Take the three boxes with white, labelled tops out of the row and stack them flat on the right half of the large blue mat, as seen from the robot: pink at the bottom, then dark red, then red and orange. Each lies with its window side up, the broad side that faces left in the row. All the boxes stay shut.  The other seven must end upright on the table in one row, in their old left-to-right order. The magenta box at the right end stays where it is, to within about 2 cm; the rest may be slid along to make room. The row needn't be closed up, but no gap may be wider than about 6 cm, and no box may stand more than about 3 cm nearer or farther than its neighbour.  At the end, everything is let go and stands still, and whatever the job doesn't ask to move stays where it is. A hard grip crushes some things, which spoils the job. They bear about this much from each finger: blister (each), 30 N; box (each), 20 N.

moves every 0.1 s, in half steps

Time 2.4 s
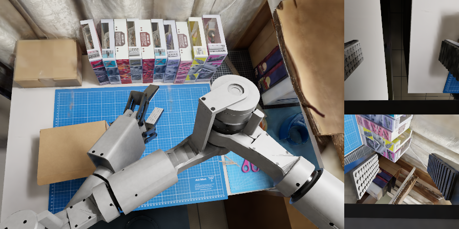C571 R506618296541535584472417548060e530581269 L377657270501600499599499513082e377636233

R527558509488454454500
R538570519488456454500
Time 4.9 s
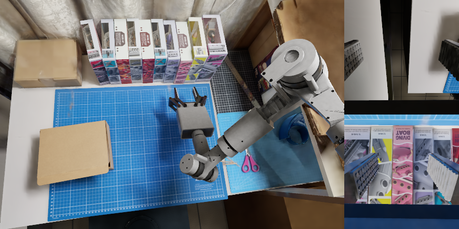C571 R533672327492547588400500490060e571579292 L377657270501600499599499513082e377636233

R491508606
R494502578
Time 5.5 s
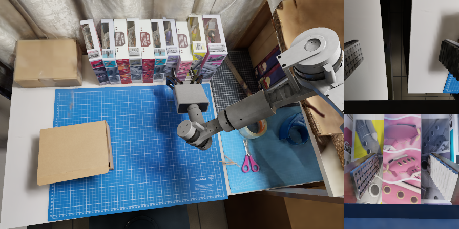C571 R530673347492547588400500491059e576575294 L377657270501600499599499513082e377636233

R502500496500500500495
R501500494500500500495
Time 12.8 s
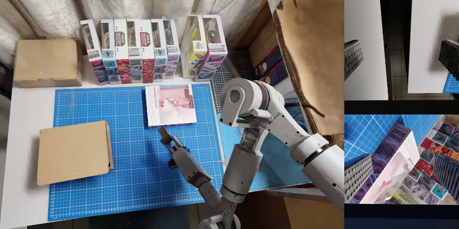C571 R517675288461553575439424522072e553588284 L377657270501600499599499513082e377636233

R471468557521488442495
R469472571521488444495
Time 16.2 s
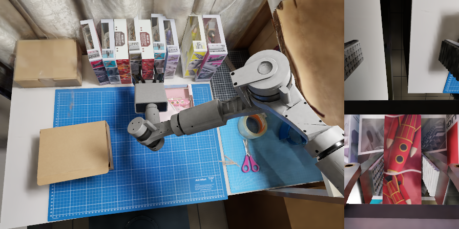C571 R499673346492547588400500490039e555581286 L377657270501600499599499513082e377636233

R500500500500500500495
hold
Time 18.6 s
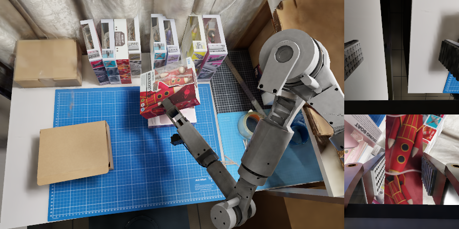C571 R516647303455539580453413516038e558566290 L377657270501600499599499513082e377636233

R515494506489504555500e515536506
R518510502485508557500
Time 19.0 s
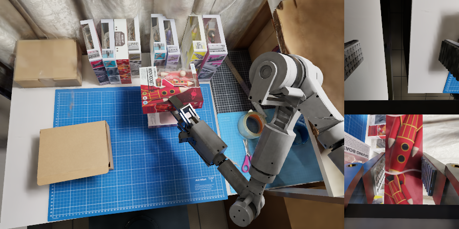C571 R519650305445525580493404526038e565579291 L377657270501600499599499513082e377636233

R525610497496502516500
R519604494
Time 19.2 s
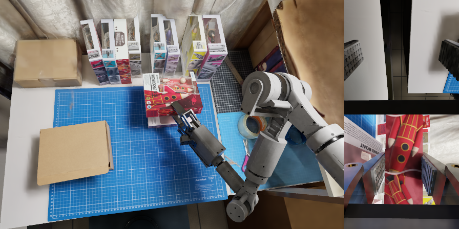C571 R521662304445524580498404527038e568590289 L377657270501600499599499513082e377636233

R513578496e528566483
R504548497e523540491
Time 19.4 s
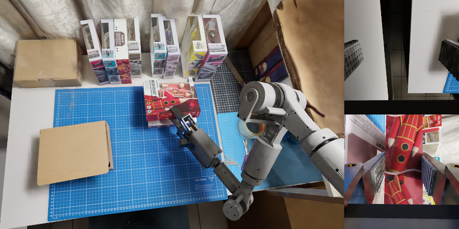C571 R522669303444524580498404528038e571596287 L377657270501600499599499513082e377636233

R506526499
R502510500
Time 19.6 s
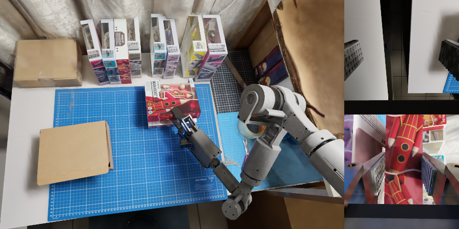C571 R522671304445524580497404527038e572598287 L377657270501600499599499513082e377636233

hold
hold
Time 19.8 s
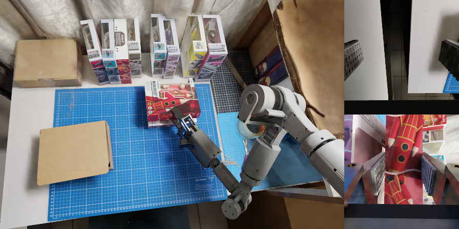C571 R522671304445524580497404527038e572598287 L377657270501600499599499513082e377636233

hold
R500504498499500496514
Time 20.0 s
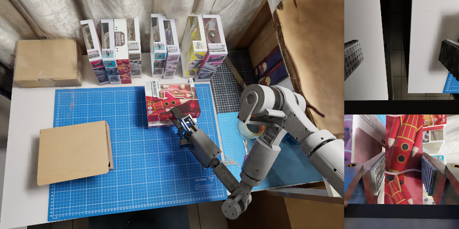C571 R522671304445524580497404527039e572598287 L377657270501600499599499513082e377636233

R498508498497498492500
R497510496496498487505
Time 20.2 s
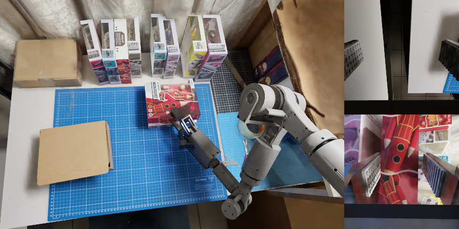C571 R522673303446528579493405529049e571597287 L377657270501600499599499513082e377636233

R495510495496498485500
R493510495496496485504
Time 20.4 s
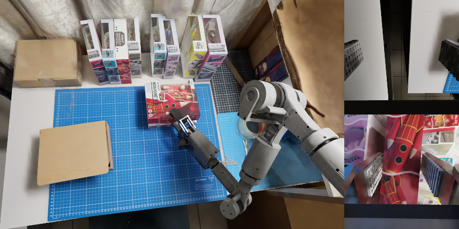C571 R522674303447533578487406531046e570594288 L377657270501600499599499513082e377636233

R493510495496496483507
R501506488496496485512
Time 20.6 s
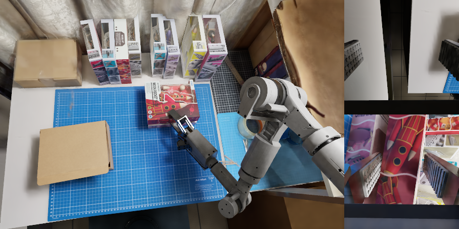C571 R521675302448537577482407532052e568592288 L377657270501600499599499513082e377636233

R507504477496496487508
R516502472497498494506
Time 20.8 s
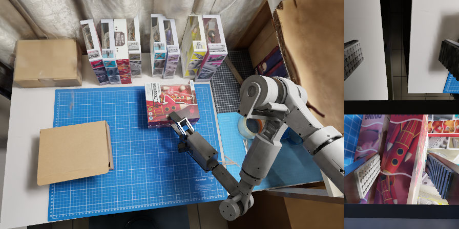C571 R522675299448540576478408533057e568591288 L377657270501600499599499513082e377636233

R520496468
R513498479
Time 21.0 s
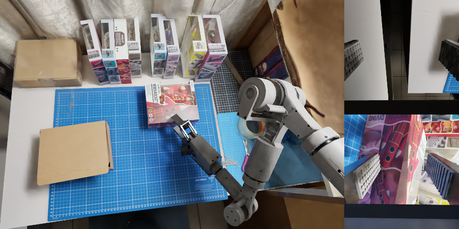C571 R524675297448540576478408534057e568593288 L377657270501600499599499513082e377636233

R503502494
Re510504501
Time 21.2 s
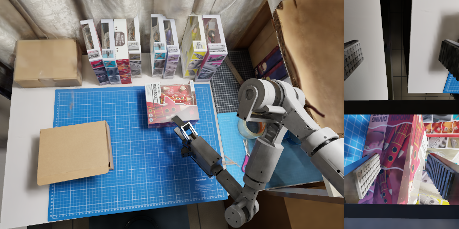C571 R524675296448540575478409534057e568593288 L377657270501600499599499513082e377636233

hold
hold
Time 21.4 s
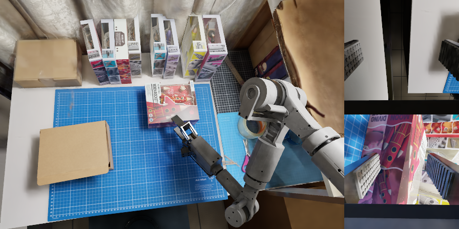C571 R524675296448540575478408533057e569593288 L377657270501600499599499513082e377636233

hold
hold
R487496488503498492500
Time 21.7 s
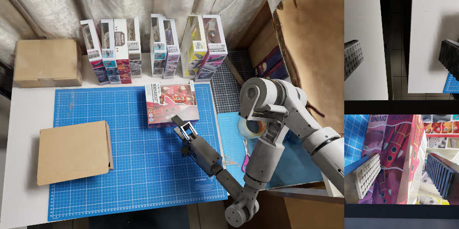C571 R524675296449541576476409533057e568593288 L377657270501600499599499513082e377636233

R474492479506498485500
R445486459510494469500
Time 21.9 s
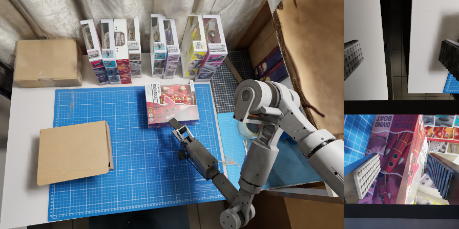C571 R521674293452543576467410530057e563593286 L377657270501600499599499513082e377636233

R423478440514490455500
R419472458514488451500e425474473
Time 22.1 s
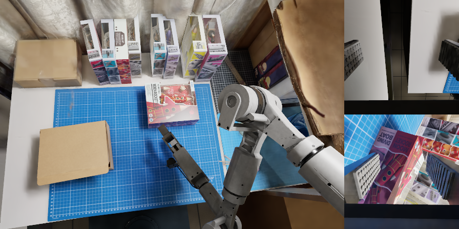C571 R513672287457548577450417524057e553590282 L377657270501600499599499513082e377636233

R421470484517486448500e444462481
R434466516519490448500
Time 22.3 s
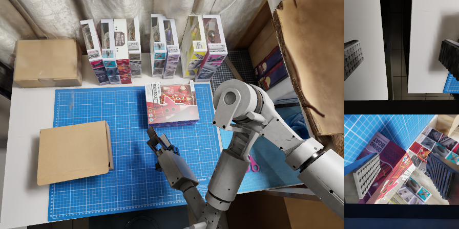C571 R508670286463550578436425517057e548587281 L377657270501600499599499513082e377636233

R441466535517490446500
R442462545519488446500e467444490
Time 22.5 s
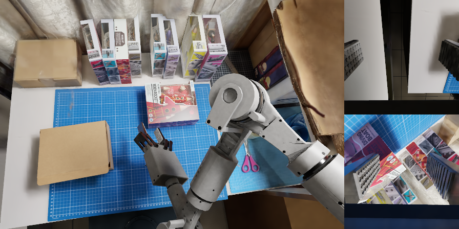C571 R500665291472552581417444507057e541578279 L377657270501600499599499513082e377636233

R442460545519488446500e473464489
R446482562519490448500
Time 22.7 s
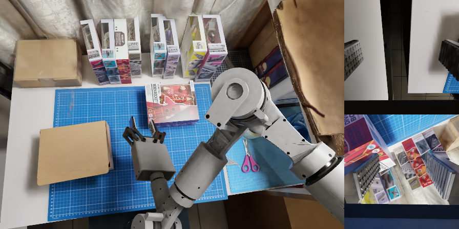C571 R496663294478553582409459502057e539575278 L377657270501600499599499513082e377636233

R442496581519490448500
R450514593516492454500e489518489
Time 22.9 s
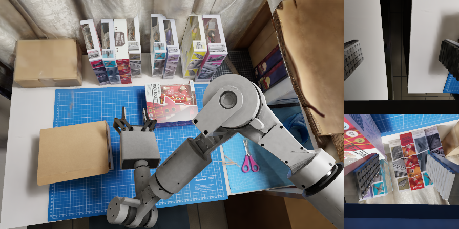C571 R487663305486550586402482494057e535573275 L377657270501600499599499513082e377636233

R456530593513492463500e507548495
R479530570507498477500
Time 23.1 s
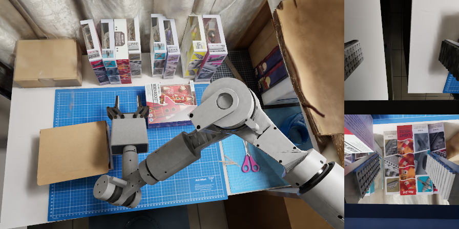C571 R484666315490547588400495491057e535577274 L377657270501600499599499513082e377636233

R489518541504500486500
R494508519503500492500e506522499
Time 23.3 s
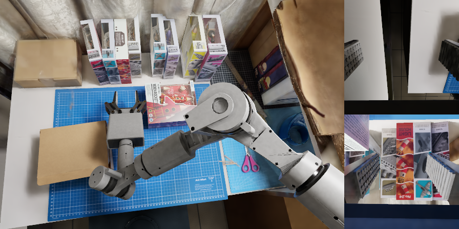C571 R482667319492546588400500491057e535579274 L377657270501600499599499513082e377636233

Re510516503
R502504498
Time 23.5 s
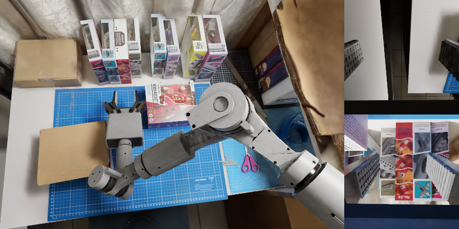C571 R482667319492546588400500491057e536581274 L377657270501600499599499513082e377636233

hold
hold
R499506512
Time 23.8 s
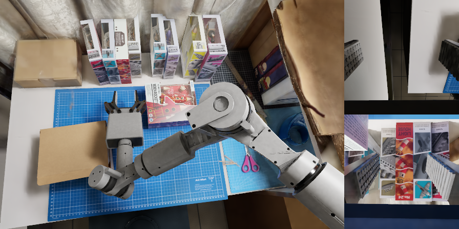C571 R482668319492546588400500491057e536581274 L377657270501600499599499513082e377636233

R497510526
R491518553
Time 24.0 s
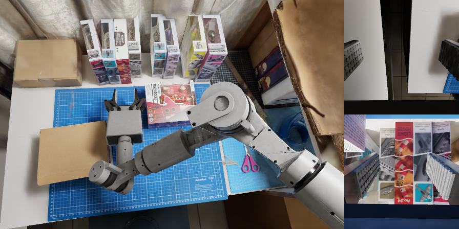C571 R481669322492547588400500491057e537582274 L377657270501600499599499513082e377636233

R486526577e533540512
R492518582e538540515
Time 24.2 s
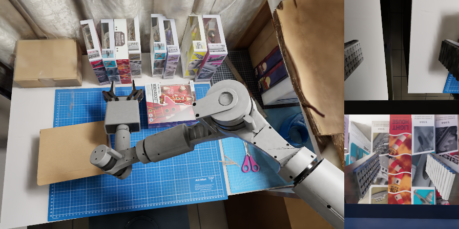C571 R479671331491546588401500490057e539586275 L377657270501600499599499513082e377636233

R501512577
R499504556
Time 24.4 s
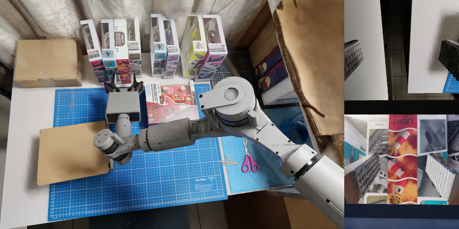C571 R479673339492546588400500491057e541587276 L377657270501600499599499513082e377636233

R499500540
R498500530e515516506
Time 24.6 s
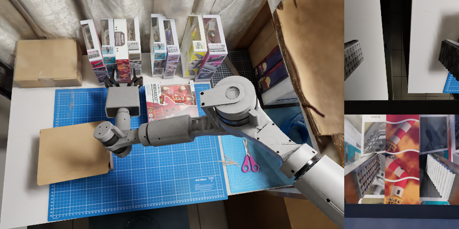C571 R478672342492546588400500491057e542588276 L377657270501600499599499513082e377636233

R499500526e519520506
R505504509498500502495
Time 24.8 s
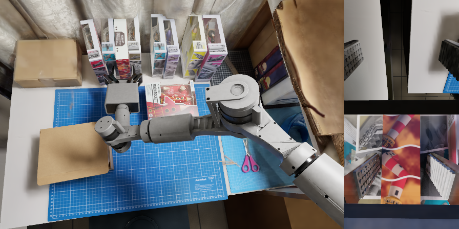C571 R478672345492546588400500491057e544590277 L377657270501600499599499513082e377636233

R503500494500500500495
R501500494500500500495
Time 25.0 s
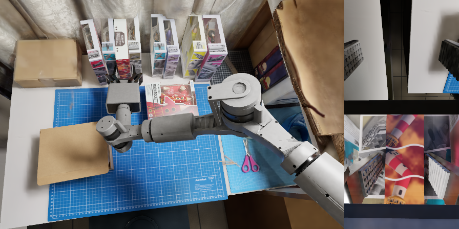C571 R479672344492546588400500491051e544590277 L377657270501600499599499513082e377636233

R499500496500500500495
R500500498500500500495
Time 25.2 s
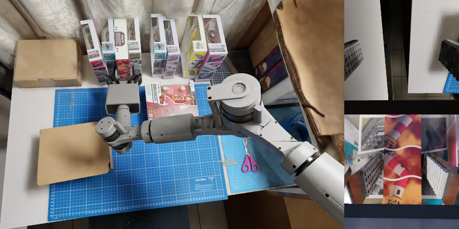C571 R479672344492546588400500491048e544590277 L377657270501600499599499513082e377636233

R500500500500500500495e512516501
R500500500500500500495e512516501
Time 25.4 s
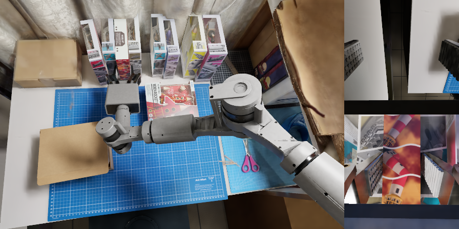C571 R479672344492546588400500491045e545591277 L377657270501600499599499513082e377636233

R502502500500500500495
R502500502500500500495
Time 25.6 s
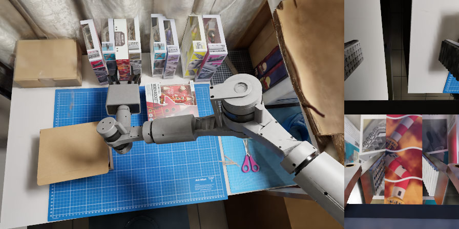C571 R479673344492546588400500491040e545592277 L377657270501600499599499513082e377636233

hold
hold
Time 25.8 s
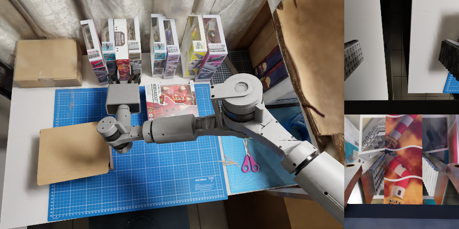C571 R479673344492547588400500491039e545592277 L377657270501600499599499513082e377636233

hold
hold
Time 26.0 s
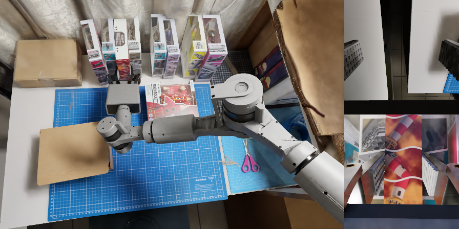C571 R479673344492547588400500491039e545592277 L377657270501600499599499513082e377636233

hold
hold
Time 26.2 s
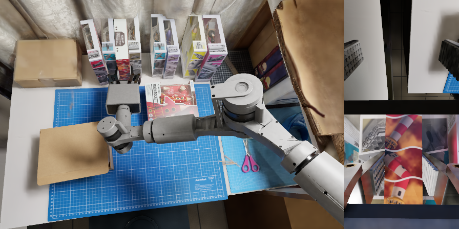C571 R479673344492547588400500491039e546592277 L377657270501600499599499513082e377636233

R499482494500500500495
R499468488500500500495
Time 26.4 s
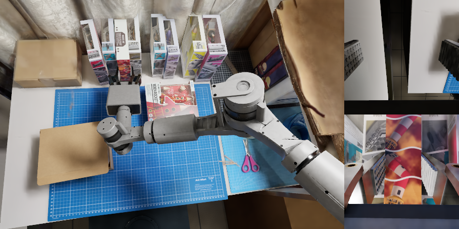C571 R480671342492547588400500491038e546591278 L377657270501600499599499513082e377636233

R501456462500500500495
R504444436500500500495
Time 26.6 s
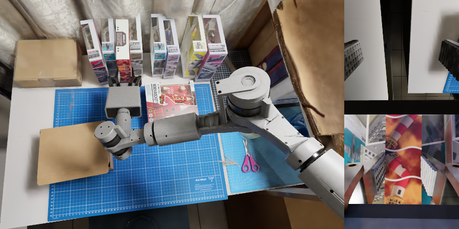C571 R480666337493547588400501491037e546588279 L377657270501600499599499513082e377636233

R502450418500498500495e507496505
R501458407500498502507e502512496
